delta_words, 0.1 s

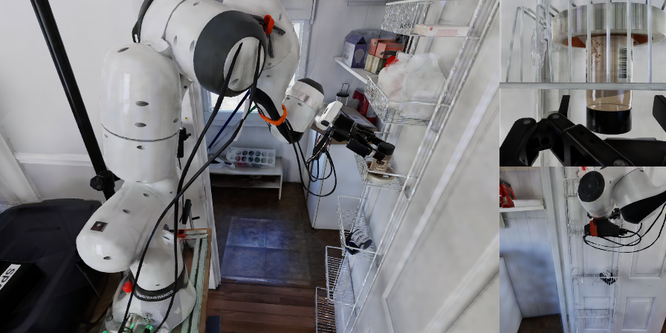R 397 344 632, 83 34 -44, 46 0 89, 82. Camera 661, 1 53 85, 100 -1 0

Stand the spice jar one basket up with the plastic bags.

R right 3 down 1 near 1 ccw 1 close 41
